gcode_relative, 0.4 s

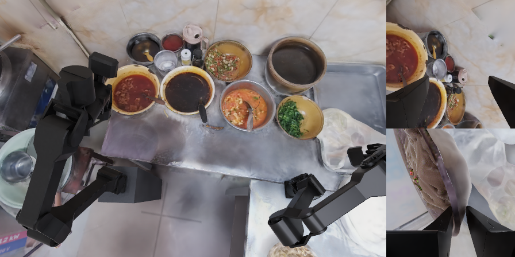R 128 -550 246, 40 -73 -55, -1 60 -80, 11. L 280 292 344, 85 -3 -52, 48 -34 81, 69. Camera -31 53 883, 29 0 -96, 3 -100 1

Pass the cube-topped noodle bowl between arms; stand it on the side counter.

T1 G91 G1 X-87.5 Y-1.0 Z-5.4 A-0.2 B0.7 C-20.2 S0.0
T2 G91 G1 X0.0 Y0.0 Z0.0 A0.0 B0.0 C0.0 S70.1
